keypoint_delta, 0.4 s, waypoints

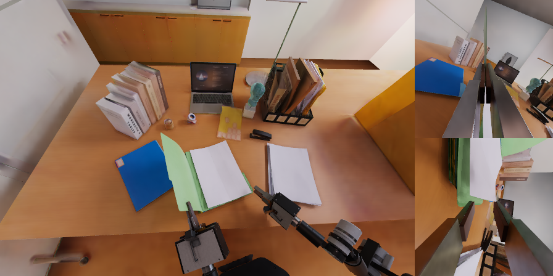R 250 670 167, -60 33 73, -20 -95 26, 25. L -42 543 81, -39 -11 92, 83 -47 29, 1. Base. Camera 745, 4 83 55, 100 -4 0

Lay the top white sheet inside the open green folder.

R542489526499486507503494502 L500500500496502499504498502 B500500500
